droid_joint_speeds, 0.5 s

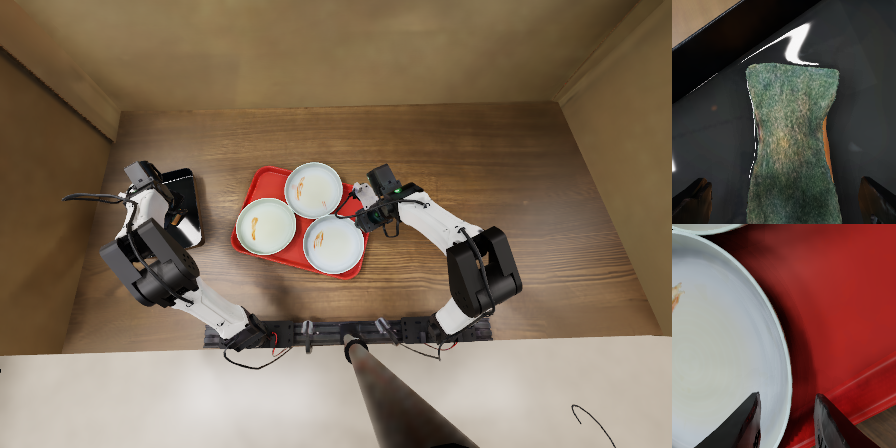R joints 24 104 64 -37 -19 -4, 305 -50 54, 6 39 -92, 51 -80 -31, 26. L joints 33 116 78 -29 -18 -32, 355 539 56, 15 45 -88, 94 -35 -1, 71. Camera 31 28 896, 31 0 -95, -3 -100 0

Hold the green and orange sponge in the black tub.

[0.03, 0.06, -0.03, 0.09, 0.01, 0.02, 0.73, 0.03, 0.11, 0.02, 0.10, 0.00, 0.03, 0.31]
